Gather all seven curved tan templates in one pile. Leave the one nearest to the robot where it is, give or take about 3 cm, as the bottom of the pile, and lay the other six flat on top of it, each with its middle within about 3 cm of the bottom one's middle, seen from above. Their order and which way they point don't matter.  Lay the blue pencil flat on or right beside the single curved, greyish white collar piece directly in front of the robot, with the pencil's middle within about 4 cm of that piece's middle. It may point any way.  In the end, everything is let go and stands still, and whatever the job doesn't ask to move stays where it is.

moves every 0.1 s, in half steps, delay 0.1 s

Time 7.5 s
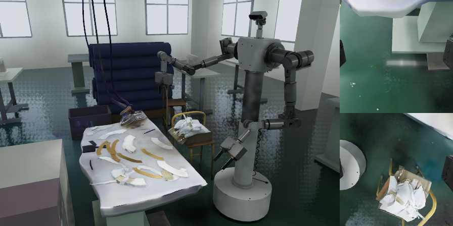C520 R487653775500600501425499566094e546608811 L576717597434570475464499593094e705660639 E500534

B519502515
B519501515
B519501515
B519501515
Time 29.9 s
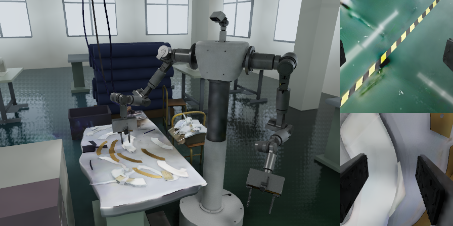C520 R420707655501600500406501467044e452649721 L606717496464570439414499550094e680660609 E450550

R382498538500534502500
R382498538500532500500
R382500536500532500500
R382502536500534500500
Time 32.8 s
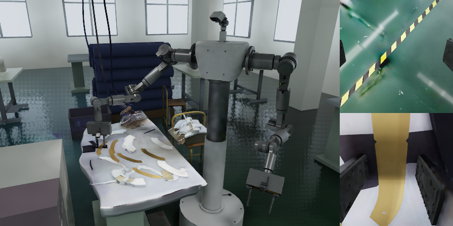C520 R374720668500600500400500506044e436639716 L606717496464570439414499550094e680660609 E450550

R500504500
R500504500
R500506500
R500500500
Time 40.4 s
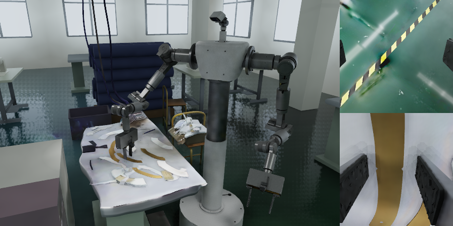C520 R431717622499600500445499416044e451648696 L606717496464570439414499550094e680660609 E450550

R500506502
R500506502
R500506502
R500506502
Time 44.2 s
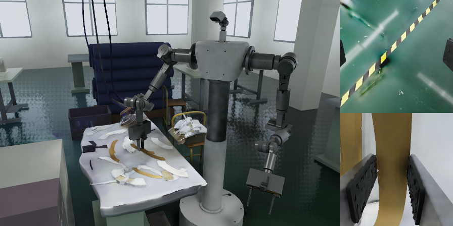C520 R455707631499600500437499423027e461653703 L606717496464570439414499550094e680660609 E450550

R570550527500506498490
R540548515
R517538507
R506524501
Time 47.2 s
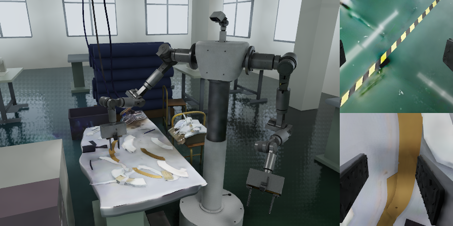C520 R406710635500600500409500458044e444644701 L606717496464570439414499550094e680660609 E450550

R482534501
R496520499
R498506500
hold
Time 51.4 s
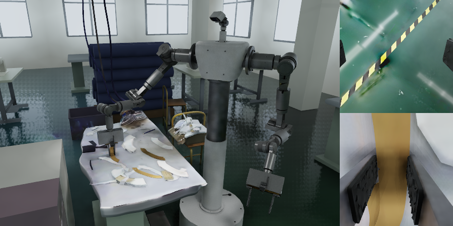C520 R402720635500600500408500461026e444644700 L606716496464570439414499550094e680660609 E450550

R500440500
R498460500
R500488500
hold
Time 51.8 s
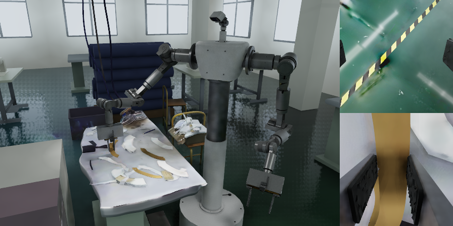C520 R402711635500600500408499461026e443643700 L606716496464570439414499550094e680660609 E450550

hold
R526492501500496500490
R551484501500490500490
R587482501500482500490
R614480500500478500490
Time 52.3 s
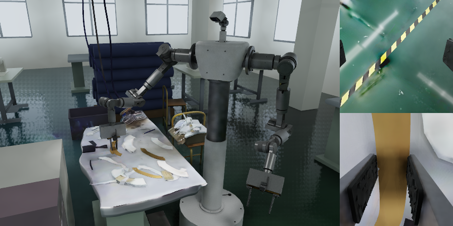C520 R408709635499600500410499456026e445645702 L606716496464570439414499550094e680660609 E450550

R626488502500476498490
R626494502500476498490
R626500502502476500490
R626500502502476500490
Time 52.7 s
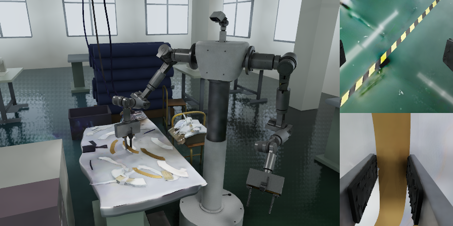C520 R434706635500600500419500441026e455650706 L606716496464570439414499550094e680660609 E450550

R626506502500476500490
R624510500500476500490
R602528500500482498490
R577546501500486498490
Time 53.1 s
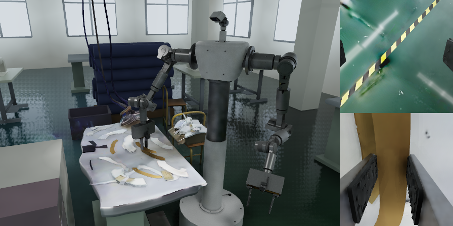C520 R460708635500600500430500429026e465655707 L606716496464570439414499550094e680660609 E450550

R542544501500492500490
R520536502
R508524501
R502514500
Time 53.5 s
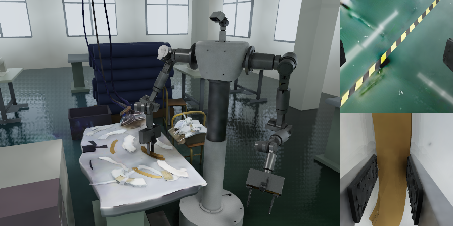C520 R467716635500600500433500425026e471657710 L606716496464570439414499550094e680660609 E450550

R500506500
hold
hold
hold
R500500500500500500519
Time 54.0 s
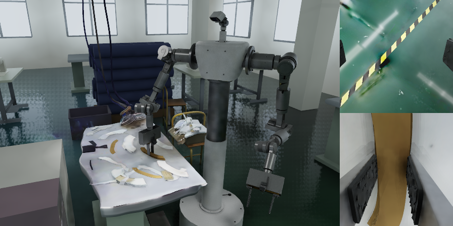C520 R467717635500600500433500425026e471657710 L606716496464570439414499550094e680660609 E450550

R500500500500500500519
R500500500500500500512
hold
hold
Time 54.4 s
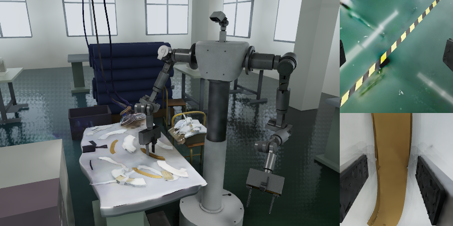C520 R467718635500600500433500425044e471657710 L606716496464570439414499550094e680660609 E450550

hold
R498482502
R496464501
R474452510500510500500
R454446520500520500500
R421460535500526500500
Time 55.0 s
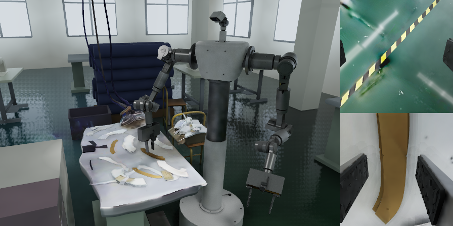C520 R465710637501600500430501428044e469657710 L606716496464570439414499550094e680660609 E450550

R397478543500530500500
R388490549500532500500
R389498551500532500500
R387500551500532500500
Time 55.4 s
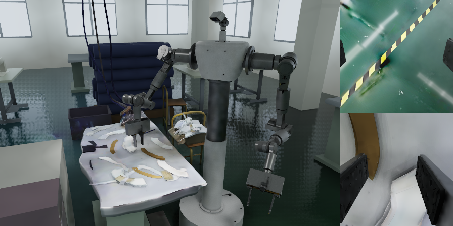C520 R444706645501600500416500445044e461654715 L606716496464570439414499550094e680660609 E450550

R388500549500530500500
R388498549500532502500
R388498549500532502500
R388502549500532500500
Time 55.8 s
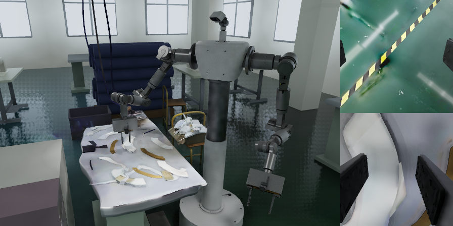C520 R421706655500600500406500466044e453649722 L606716496464570439414499550094e680660609 E450550

R388506549500532500500
R408520538500526500500
R428536530500522500500
R460538519500512500500
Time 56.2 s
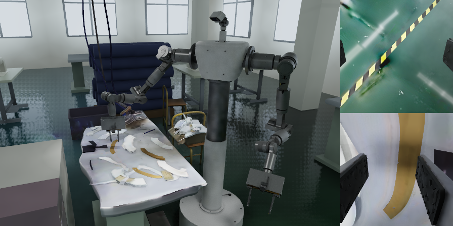C520 R399710665500600500401500486044e446645725 L606716496464570439414499550094e680660609 E450550

R484534507
R494518501
R498504500
hold
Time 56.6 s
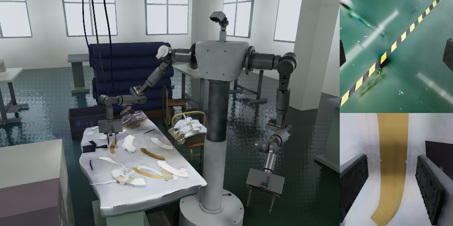C520 R396715667500600500401500490044e446645725 L606716496464570439414499550094e680660609 E450550

hold
R500502500
R500506502500502500500
R500508502
R500506500500502500500
R500506500502504500500
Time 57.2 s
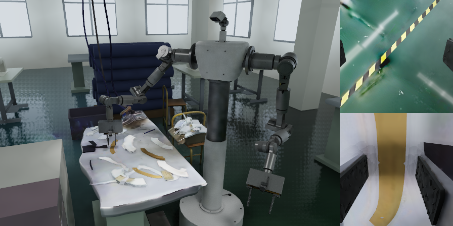C520 R395716666500600500400500490044e446645725 L606716496464570439414499550094e680660609 E450550

R500506500
R500506500
R500508500500502500500
R498504500
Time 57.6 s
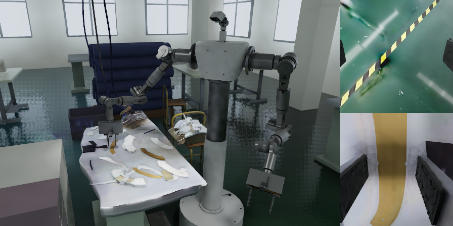C520 R395717667500600501400500492044e446646724 L606716496464570439414499550094e680660609 E450550

R500504500
R500506500
R500506500
R500506500
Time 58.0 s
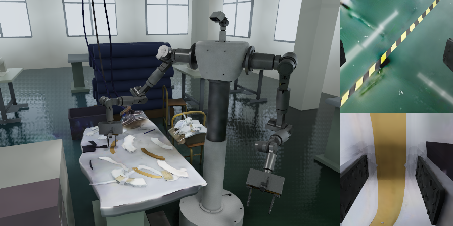C520 R395719667500600501400500493044e447646724 L606716496464570439414499550094e680660609 E450550

R500504498
R500506500
R500506500
R500504500
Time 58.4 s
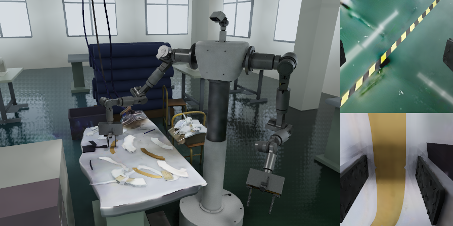C520 R395720667500600501400500493044e447646724 L606716496464570439414499550094e680660609 E450550

R500506500
R500506500
R502504500
R500506500
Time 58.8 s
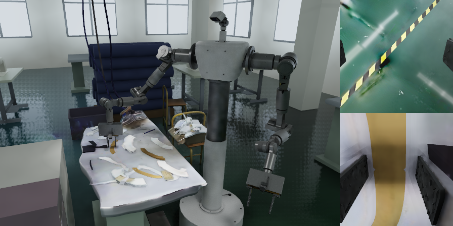C520 R395721667500600501400500493044e447646724 L606716496464570439414499550094e680660609 E450550

R500500500
R500500500
R502502502
R500498500
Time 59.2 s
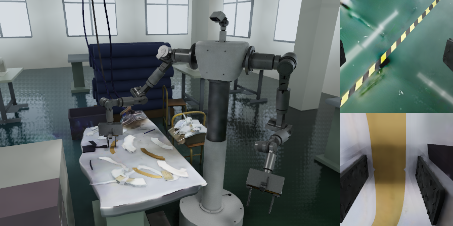C520 R395721667499600500400500493044e447646724 L606716496464570439414499550094e680660609 E450550

R500496500
hold
R500500502500500500460
R500500500500500500460
R500500500500500500473
R500500500500500500473
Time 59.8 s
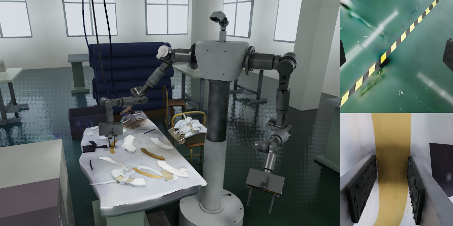C520 R395721667500600500400500493028e447646724 L606716496464570439414499550094e680660609 E450550

R500500500500500500473
R500488500
R500478500
R500458500
R500440500
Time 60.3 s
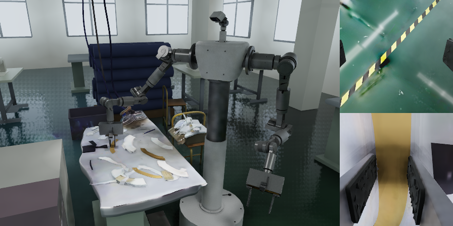C520 R396718667500600501400500493028e447646724 L606716496464570439414499550094e680660609 E450550

R500462500
R500490500
hold
hold
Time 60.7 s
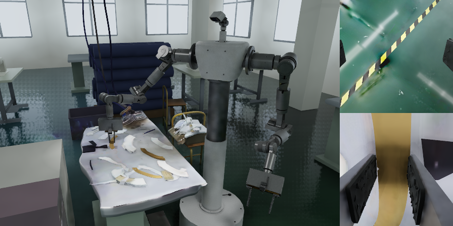C520 R396711667500600500400500493028e445645725 L606716496464570439414499550094e680660609 E450550

R522492490500492500490
R546484480500484500490
R581480466500474500490
R603478455500468498490
R612484453500466498490
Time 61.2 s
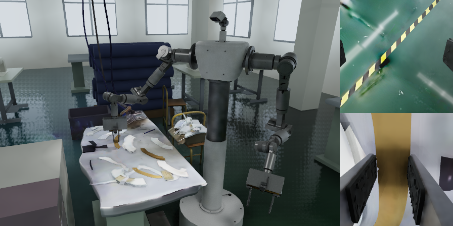C520 R407708662499600500402500479028e449647724 L606716496464570439414499550094e680660609 E450550

R612490453500464500490
R614496451500464500490
R615500449500464500490
R615500449500464500490
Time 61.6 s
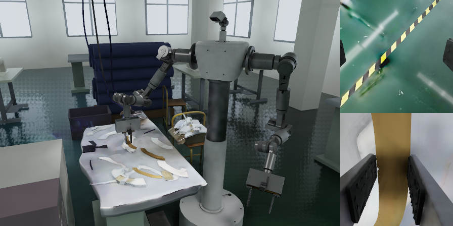C520 R431706652500600501411500455028e456651720 L606716496464570439414499550094e680660609 E450550

R614498451500466500490
R614504451498466498490
R612508451498464498490
R590526459500474500490
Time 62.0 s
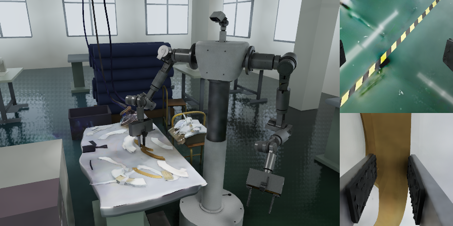C520 R455707642500600500425501433028e464655713 L606716496464570439414499550094e680660609 E450550

R571542468500482500490
R542540483500492500490
R519536493
R507524497
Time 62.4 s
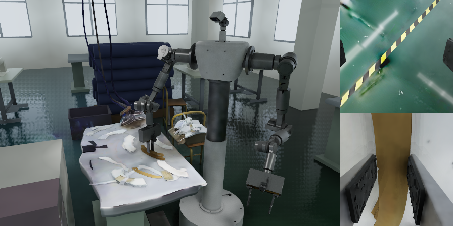C520 R467714636500600500433500425028e470657709 L606716496464570439414499550094e680660609 E450550

R502514500
R500506500
hold
hold
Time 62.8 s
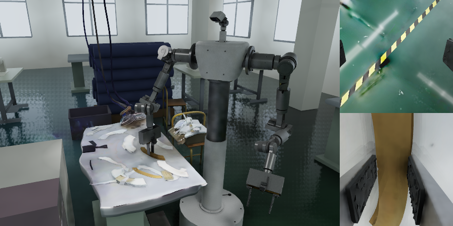C520 R468717636500600500433500426028e471657710 L606716496464570439414499550094e680660609 E450550

hold
R500500500500500500517
R500498500500498500517
R500498500500498500512
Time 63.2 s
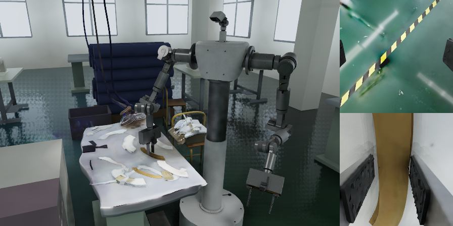C520 R468717636500600500433500426038e471657710 L606716496464570439414499550094e680660609 E450550

hold
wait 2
R499482496
R499464492
R498452465500496500500
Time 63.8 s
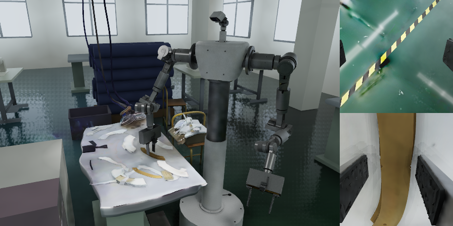C520 R468715636500600501434501425044e471657708 L606716496464570439414499550094e680660609 E450550

R494446440500492500500
R491462403498490500500
R491480377498488500500
R491490366500488502500
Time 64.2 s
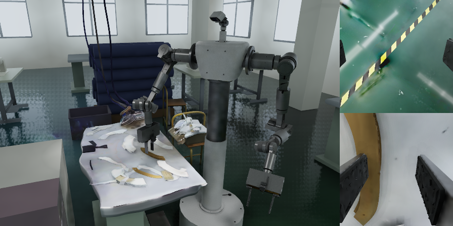C520 R466707621501600501438501422044e468653693 L606716496464570439414499550094e680660609 E450550

R491494366500488502500
R491496366498486500500
R491500366498486500500
R491516391500490500500
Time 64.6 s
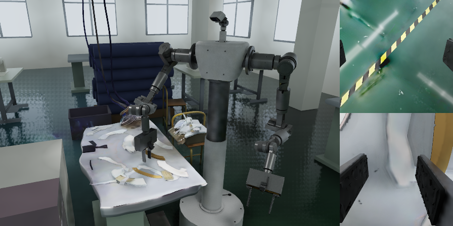C520 R464707593500600501446501416044e468644669 L606717496464570439414499550094e680660609 E450550

R495530412500492500500
R498536451
R500534478
R499520494
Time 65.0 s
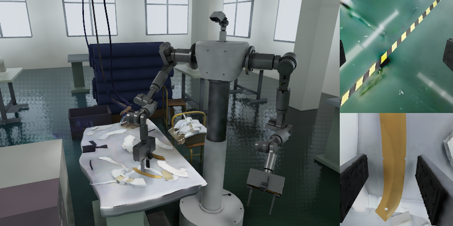C520 R464713578500600500450500413044e470636655 L606717496464570439413499550094e680660609 E450550

R500504498
hold
hold
R498502498
R498506498
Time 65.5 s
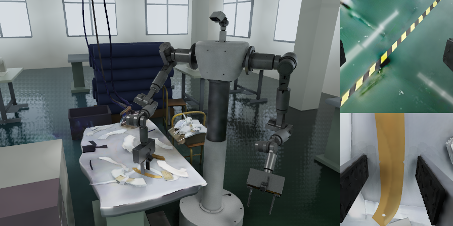C520 R464716577500600501450501413044e470636654 L606717496464570439413499550094e680660609 E450550

R500506498
R500506500
R500506500498498502500
R498506498
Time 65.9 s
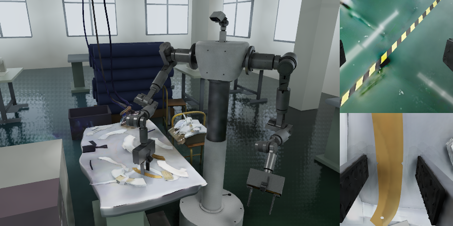C520 R464717577500600500450500413044e470636654 L606717496464570439413499550094e680660609 E450550

R498506500
R498506500
hold
R500504500
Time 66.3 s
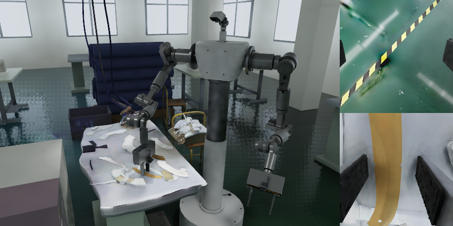C520 R463718577500600499451499413044e471636655 L606717496464570439413499550094e680660609 E450550

R500506500
R500506498
R500506498
hold
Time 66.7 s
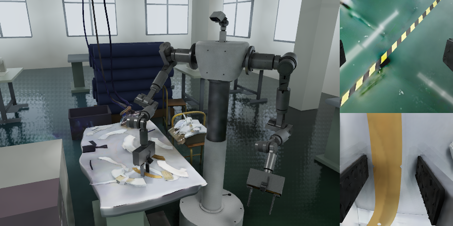C520 R463720577500600500451499413044e471636655 L606717496464570439413499550094e680660609 E450550

R500504500
R500506500
hold
R500504500
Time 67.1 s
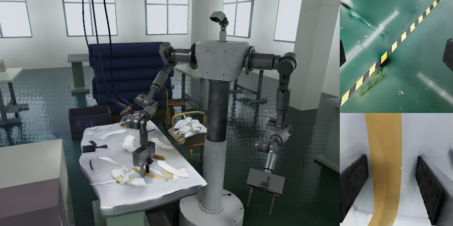C520 R463721577500600500451499413044e471636655 L606717496464570439413499550094e680660609 E450550

R500506500
R500500500
R500500500
hold
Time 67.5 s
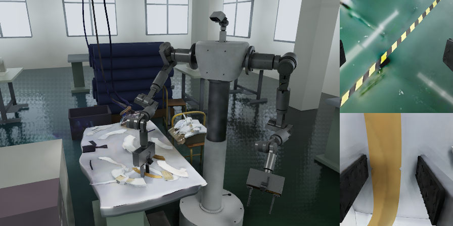C520 R463721577500600499451499413044e471636655 L606717496464570439414499550094e680660609 E450550

hold
R500500500500500500460
R500500500500500500460
R498500500500500500474
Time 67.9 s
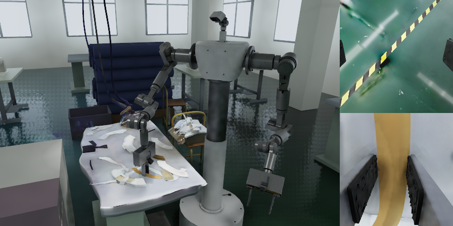C520 R464721577500600500451500413026e471636655 L606717496464570439414499550094e680660609 E450550

R498494500500500500475
R500498500500500500475
R500490500
R500480500
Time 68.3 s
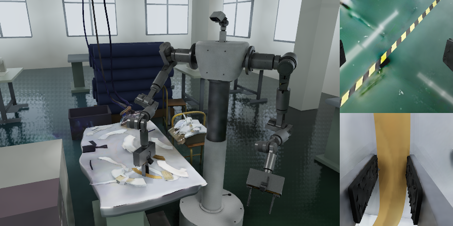C520 R464720577500600499451500413026e471636655 L606717496464570439414499550094e680660609 E450550

R500458500
R500440502
R500460500
R500488500
